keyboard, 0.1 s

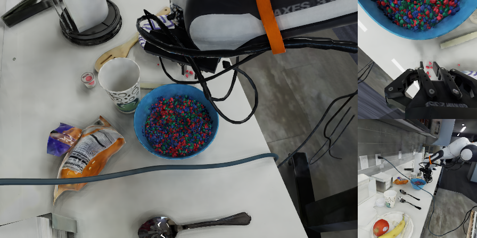R 34 512 395, 2 100 0, -92 2 38, 31. Camera 539, 1 89 46, 100 -1 0

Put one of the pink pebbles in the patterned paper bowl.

> x1
